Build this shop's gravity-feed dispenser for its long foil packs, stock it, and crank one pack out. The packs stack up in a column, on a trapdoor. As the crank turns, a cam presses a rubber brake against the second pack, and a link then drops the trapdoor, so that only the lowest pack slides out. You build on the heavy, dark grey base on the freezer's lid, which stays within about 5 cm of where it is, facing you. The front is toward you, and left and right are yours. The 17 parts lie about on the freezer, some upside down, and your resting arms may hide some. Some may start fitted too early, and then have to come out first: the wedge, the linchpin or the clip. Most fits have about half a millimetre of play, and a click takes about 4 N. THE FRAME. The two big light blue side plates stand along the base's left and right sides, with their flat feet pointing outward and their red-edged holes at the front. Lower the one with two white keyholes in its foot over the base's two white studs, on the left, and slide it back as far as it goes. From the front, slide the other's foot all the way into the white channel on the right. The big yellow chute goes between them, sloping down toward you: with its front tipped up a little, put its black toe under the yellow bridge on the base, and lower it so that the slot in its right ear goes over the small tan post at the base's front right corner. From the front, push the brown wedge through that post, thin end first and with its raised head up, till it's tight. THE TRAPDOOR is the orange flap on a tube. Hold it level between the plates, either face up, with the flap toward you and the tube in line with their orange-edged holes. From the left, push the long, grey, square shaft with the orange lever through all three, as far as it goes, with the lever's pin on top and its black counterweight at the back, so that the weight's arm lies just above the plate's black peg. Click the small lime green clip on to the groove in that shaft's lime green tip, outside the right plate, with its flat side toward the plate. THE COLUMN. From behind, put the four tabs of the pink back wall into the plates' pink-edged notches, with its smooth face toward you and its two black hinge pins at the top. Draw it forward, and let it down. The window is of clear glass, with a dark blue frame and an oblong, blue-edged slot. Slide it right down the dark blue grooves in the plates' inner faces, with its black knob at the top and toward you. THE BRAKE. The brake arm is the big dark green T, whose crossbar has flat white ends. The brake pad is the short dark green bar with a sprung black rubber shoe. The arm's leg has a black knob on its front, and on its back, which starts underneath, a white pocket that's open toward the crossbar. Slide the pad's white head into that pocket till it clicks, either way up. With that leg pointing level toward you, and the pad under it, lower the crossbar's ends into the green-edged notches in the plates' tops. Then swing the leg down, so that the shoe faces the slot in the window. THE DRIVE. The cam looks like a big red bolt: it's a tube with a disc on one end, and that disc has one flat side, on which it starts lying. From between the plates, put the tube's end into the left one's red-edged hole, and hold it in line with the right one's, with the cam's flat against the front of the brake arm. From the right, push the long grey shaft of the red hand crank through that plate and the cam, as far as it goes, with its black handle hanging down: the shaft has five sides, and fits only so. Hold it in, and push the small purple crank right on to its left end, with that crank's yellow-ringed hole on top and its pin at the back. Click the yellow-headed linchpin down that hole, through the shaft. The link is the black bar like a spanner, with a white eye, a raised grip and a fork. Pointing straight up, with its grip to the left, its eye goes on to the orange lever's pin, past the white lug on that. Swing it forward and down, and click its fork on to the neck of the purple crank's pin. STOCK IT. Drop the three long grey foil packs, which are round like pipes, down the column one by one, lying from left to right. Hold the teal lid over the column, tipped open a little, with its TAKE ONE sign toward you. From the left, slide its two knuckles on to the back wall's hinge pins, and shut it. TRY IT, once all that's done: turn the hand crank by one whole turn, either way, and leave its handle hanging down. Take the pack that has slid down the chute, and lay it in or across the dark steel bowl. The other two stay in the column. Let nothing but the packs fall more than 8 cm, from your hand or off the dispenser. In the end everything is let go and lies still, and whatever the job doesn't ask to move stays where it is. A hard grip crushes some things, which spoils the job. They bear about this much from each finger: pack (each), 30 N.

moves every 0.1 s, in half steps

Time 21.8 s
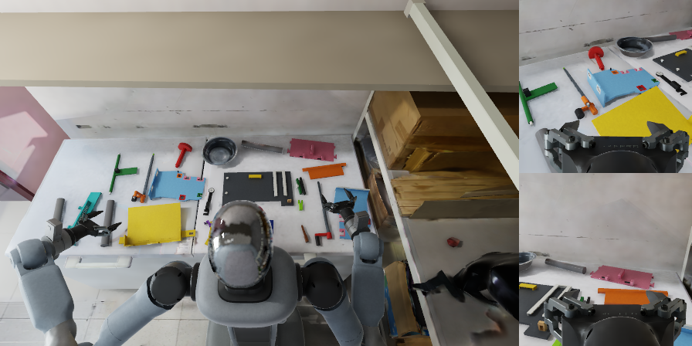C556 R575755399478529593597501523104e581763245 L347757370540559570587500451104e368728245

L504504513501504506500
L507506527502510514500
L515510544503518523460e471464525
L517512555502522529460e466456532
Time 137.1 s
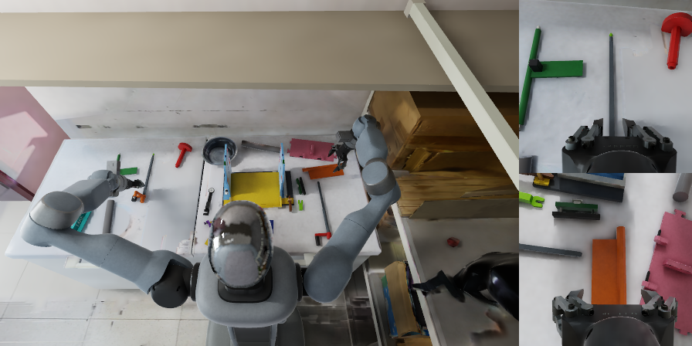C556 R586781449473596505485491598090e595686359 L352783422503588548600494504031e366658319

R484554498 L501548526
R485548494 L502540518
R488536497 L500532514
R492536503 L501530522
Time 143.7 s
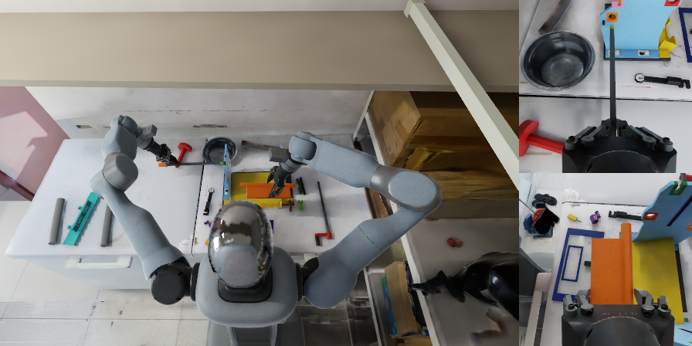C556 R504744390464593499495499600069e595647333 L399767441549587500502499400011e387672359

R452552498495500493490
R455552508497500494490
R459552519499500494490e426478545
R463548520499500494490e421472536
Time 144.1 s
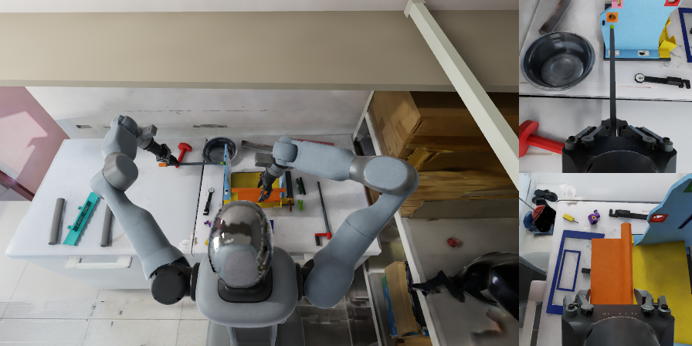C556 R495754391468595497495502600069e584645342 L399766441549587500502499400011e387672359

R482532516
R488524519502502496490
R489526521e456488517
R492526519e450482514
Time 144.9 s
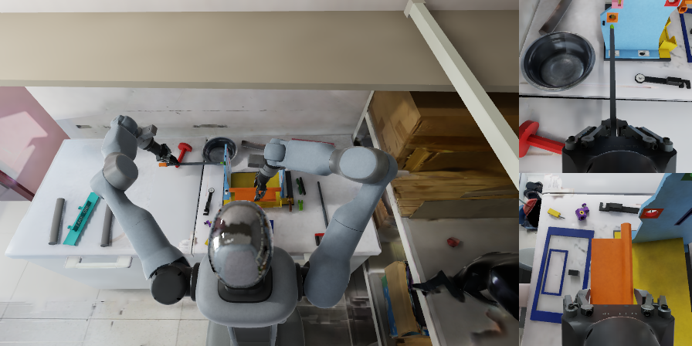C556 R491762397471596497497502600069e570642348 L399766441549587501502499400011e387672359

R497508510e474488501
R500508512
R500508514
R498510514502500498490
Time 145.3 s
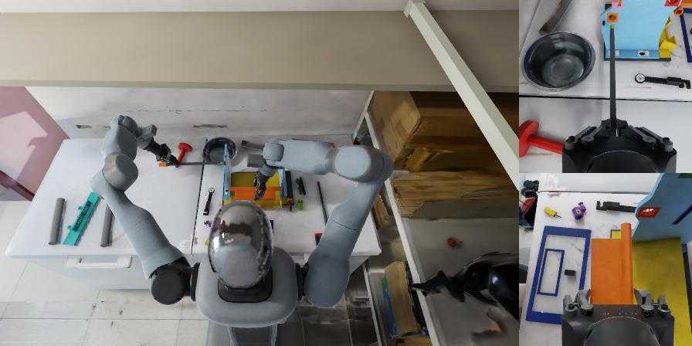C556 R491764399472596498497501600069e567641349 L399766441549587501502499400011e387672359

R499508508
R499504504
hold
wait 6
R499502504 L508500499
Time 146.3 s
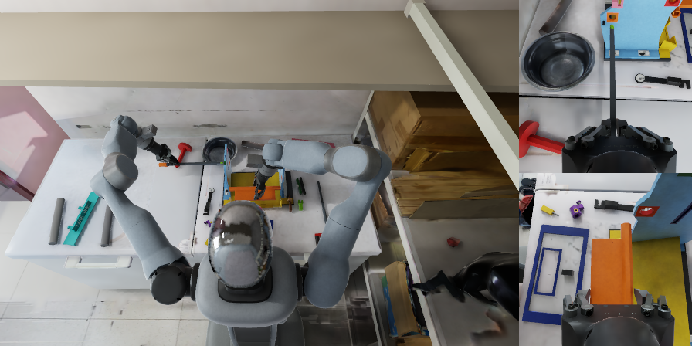C556 R491764400472596499497500600069e566641350 L399767441550587501502500400011e387672358

R501502510498500498490 L516500500502500500491
R502502516 L521498497
R499500522 L521498497
R499500524 L512500498
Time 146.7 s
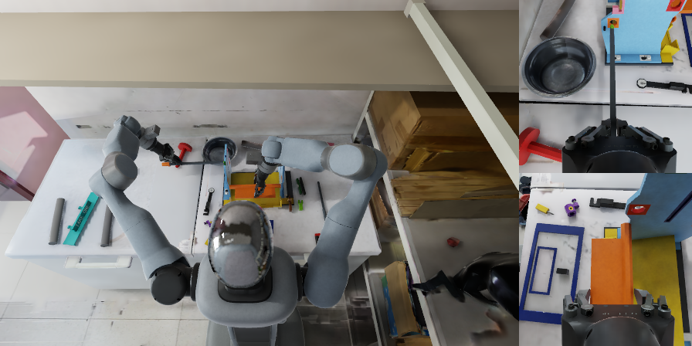C556 R491765403473596499497501600069e564642352 L403766441550587502502501400011e387670358

R499498524 L504500497
R499498536
R498500546
R497500552
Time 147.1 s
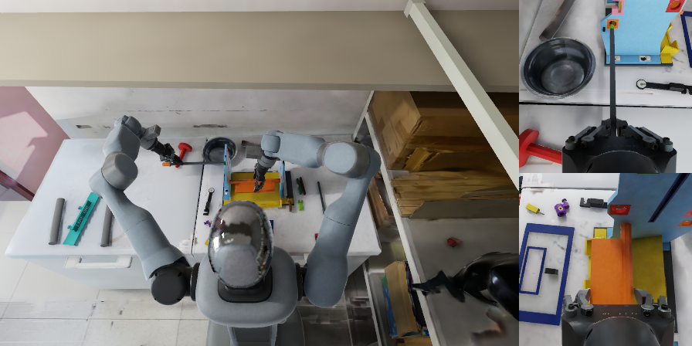C556 R491765411473596498497501600069e562645355 L403766441550587502502501400010e387670358

R497498552e499530526
R499498552e503532527
R495496552
R497496554
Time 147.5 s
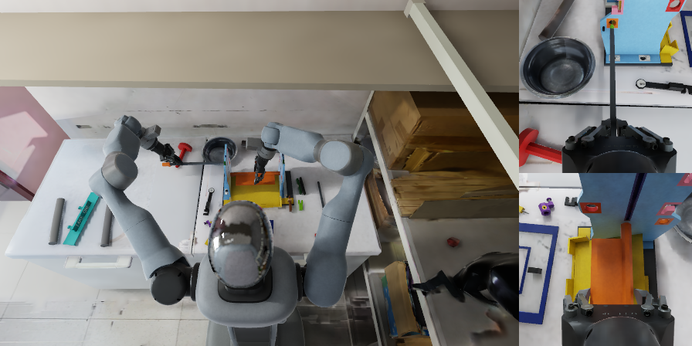C556 R491765421474596498497501600069e560650360 L403766441550587501502500400010e387669358

R495498552
R498498548e497534524
R499498542e503534523
R496496534
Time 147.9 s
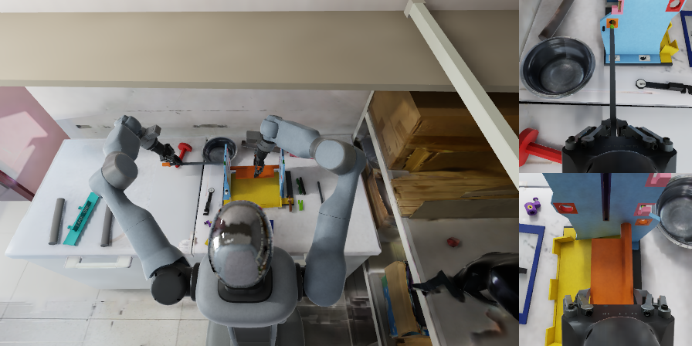C556 R491765430474596498497501600069e558656364 L403766441550587501502500400011e388669358

R497496520
R496496514
R497498512
R498498514e505518509
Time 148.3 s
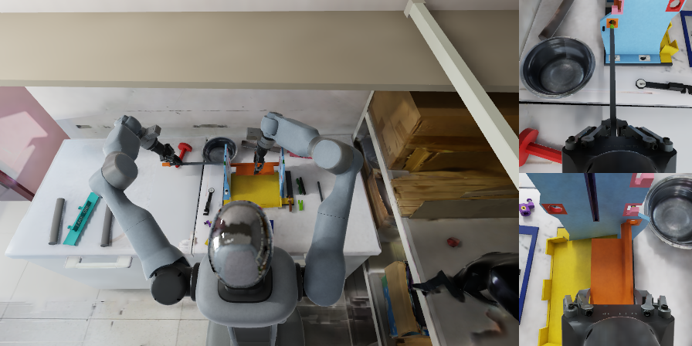C556 R491765434474596499497501600069e557657366 L403766441550587501502500400011e388669358

R498500514e509520509
R497498512
R498496512
R498496514
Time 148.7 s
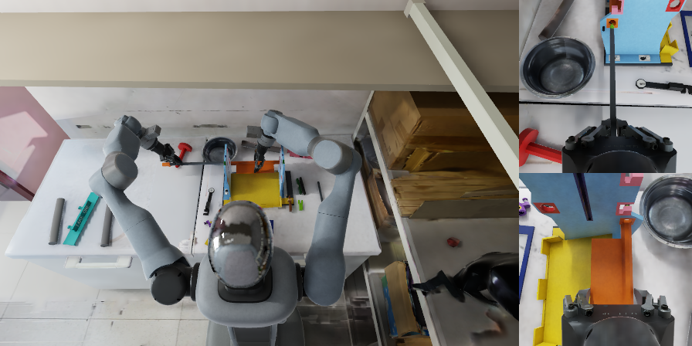C556 R491765437473596499497501600069e558660367 L403766441550587501502500400011e388669358

R497498508
hold
Re508506501
Re508506501
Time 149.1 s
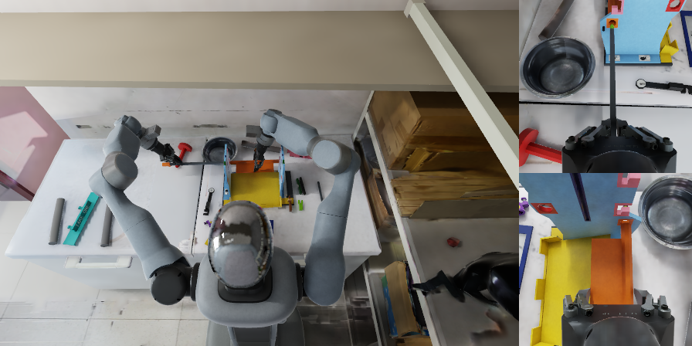C556 R490765437474596499497501600069e557661368 L403766441550587501502500400011e388669358

hold
hold
hold
hold
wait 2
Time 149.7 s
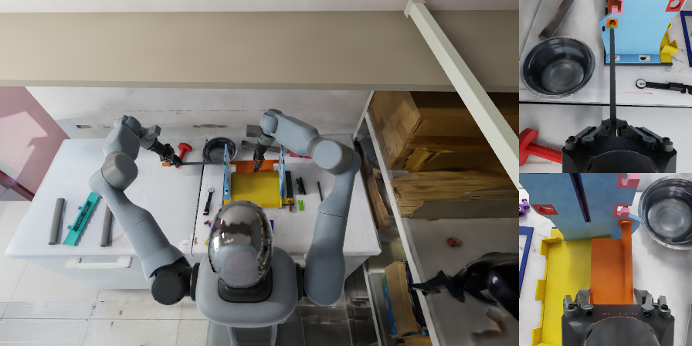C556 R490765437473596498497501600069e558661368 L403766441550587501502500400011e388669358

hold
R500500498 L502500500502502502491
L504502501
L508500499
L506502499
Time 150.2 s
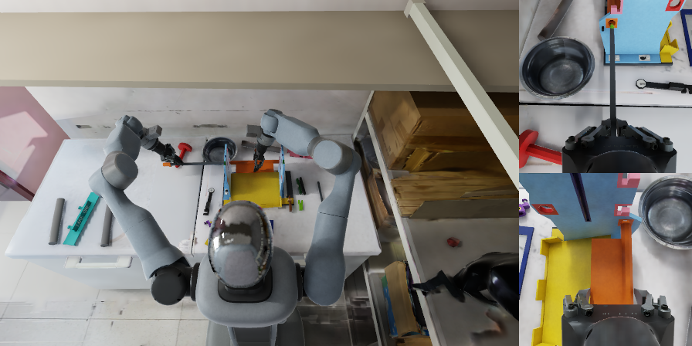C556 R490765437473596498497501600069e558661368 L404766441549587502501501400011e388669358

L508500499
L510500499
L512500502
Re510508501 L512502502
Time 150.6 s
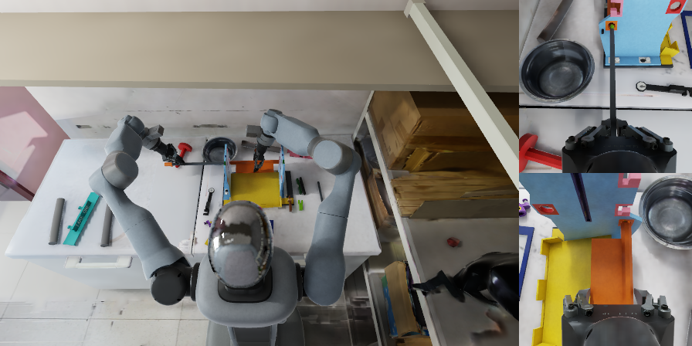C556 R491765437473596499497501600069e558662368 L406766441549587502501501400011e389668358

Re510508501 L512502500
R498502498 L512500500
L510500499
L512500500
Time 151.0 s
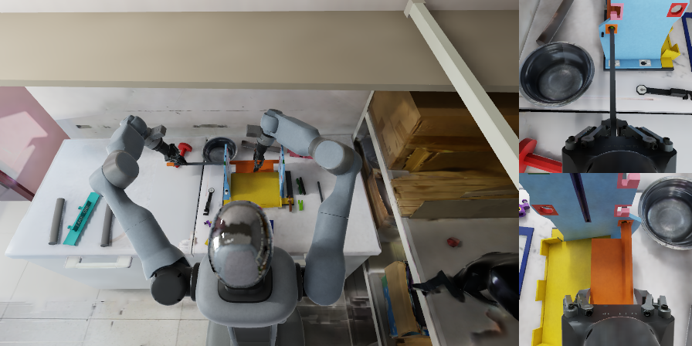C556 R490765437473596498497501600069e559662368 L409766441549587502501501400011e389667358

L512500500
L512500500
L512502500
L512502500
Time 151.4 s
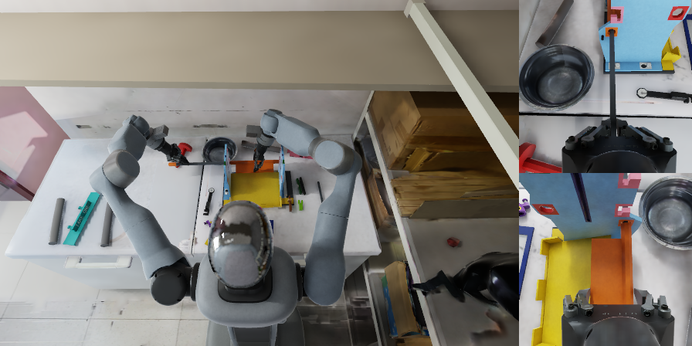C556 R490765437473596498497501600069e559662368 L411766441549587502501501400010e390666358

L512500500
L512500500
L512500500
L512502500
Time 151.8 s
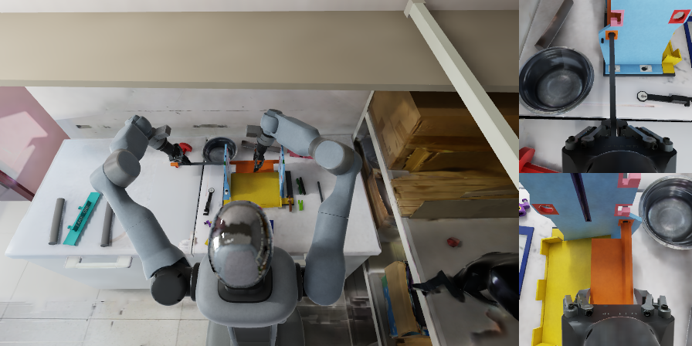C556 R490765437473596498497501600069e559662368 L413766441549587502501501400010e391665358

L512500500
L512500500
L512500500
L514502500
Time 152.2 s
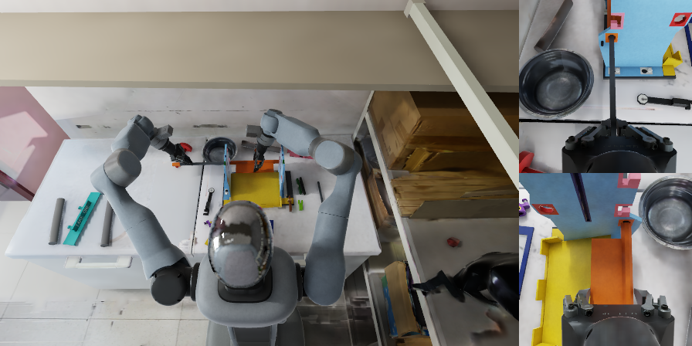C556 R490765437473596498497501600069e559662368 L416767441549587502501501400010e392664358

L514500500
L514500500
L514500500
L516500500
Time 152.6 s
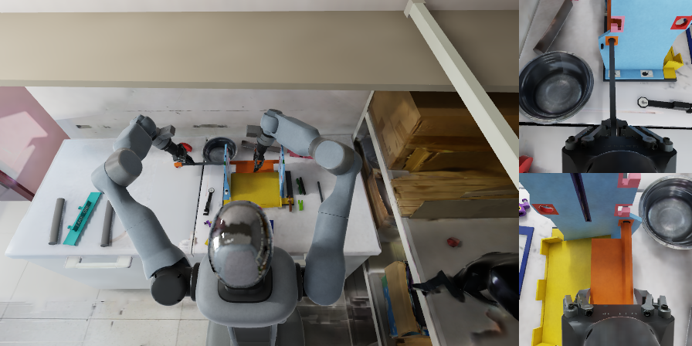C556 R490765437473596498497501600069e559662368 L418767441548587502502501400010e392664358

L510500501
L506500501
hold
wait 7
L506500499
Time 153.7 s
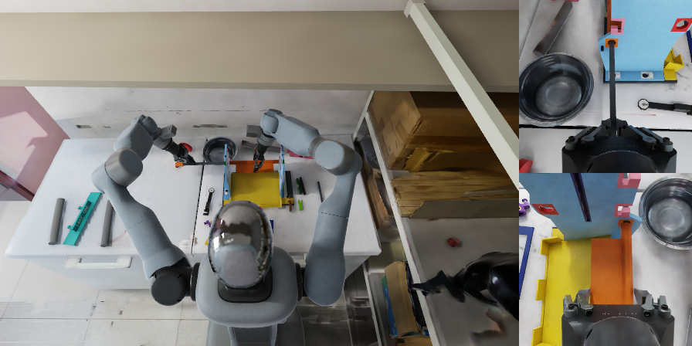C556 R490765437473596498497501600069e559662368 L419767441549587502501501400010e393663358

L512502500
L516500500
L518500500
L518498500
